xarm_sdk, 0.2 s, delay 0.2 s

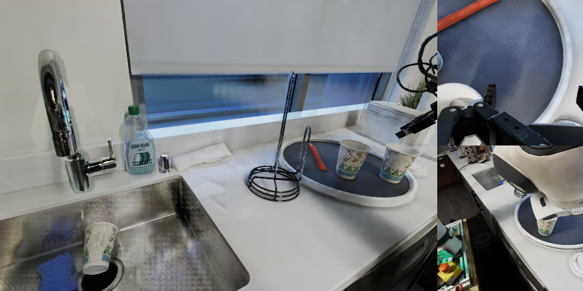R 552 -319 152, 58 23 -78, 38 -93 1, 85. Camera 146 547 392, 84 -36 -41, -37 -93 5
arm.set_servo_cartesian([552.2, -318.7, 152.3, 179.1, -38.4, 22.7])
arm.set_gripper_position(850)

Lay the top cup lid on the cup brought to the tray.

arm.set_servo_cartesian([566.4, -362.2, 119.9, 179.9, -24.7, 24.5])
